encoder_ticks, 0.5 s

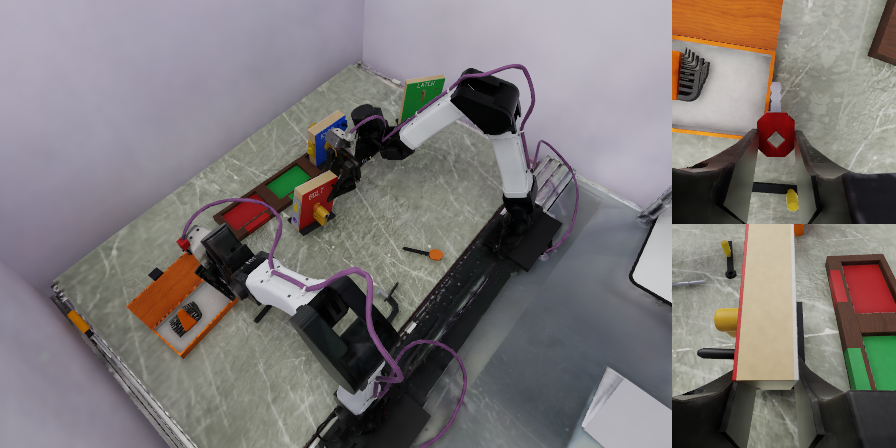R joints 18 120 62 35 -65 -18, 393 -16 93, 9 98 -15, 99 -10 -3, 30. L joints -2 93 55 -11 -6 -13, 399 300 75, 66 8 -75, 21 -98 8, 31. Camera -47 446 939, 36 -41 -84, -75 -67 0
2255,3408,2753,2449,1309,1842,30,2025,3107,2669,1926,1981,1901,31

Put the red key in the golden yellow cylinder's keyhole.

2255,3408,2753,2449,1309,1842,0,1925,2973,2605,1936,2042,1780,0
